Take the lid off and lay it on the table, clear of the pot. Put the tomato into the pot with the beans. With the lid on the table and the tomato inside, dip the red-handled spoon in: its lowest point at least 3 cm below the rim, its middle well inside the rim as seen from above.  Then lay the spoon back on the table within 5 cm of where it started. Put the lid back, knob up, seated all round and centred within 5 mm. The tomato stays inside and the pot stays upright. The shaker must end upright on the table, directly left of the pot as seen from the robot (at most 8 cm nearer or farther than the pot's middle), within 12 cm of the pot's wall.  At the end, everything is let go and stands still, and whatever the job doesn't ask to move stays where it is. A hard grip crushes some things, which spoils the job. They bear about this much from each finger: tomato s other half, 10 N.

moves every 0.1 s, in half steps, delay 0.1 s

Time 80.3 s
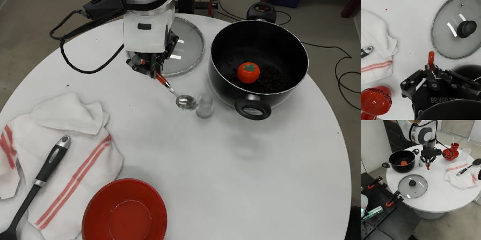C563 R480616338495600504573500569015e491465413

R503604472492500492490
R503582472494500494490
R503568472496500496490
R503552474
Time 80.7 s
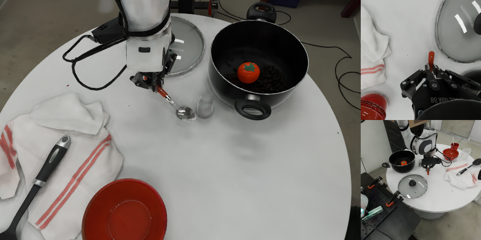C563 R480629337498600502573500568015e488474407

R504544476
R504534480
R504528482
R504524484
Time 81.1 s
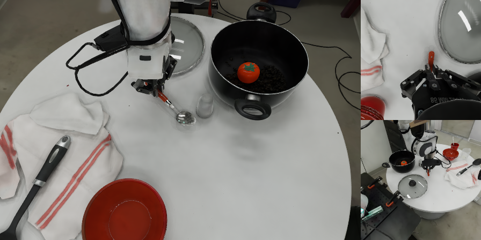C563 R480632336499600502573500568015e487477405

R504522484
R504522484
R502522488
R500516492
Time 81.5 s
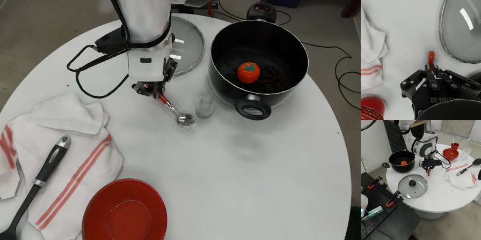C563 R481633335499600501573500568015e487478404

R498510494
hold
hold
R502496502
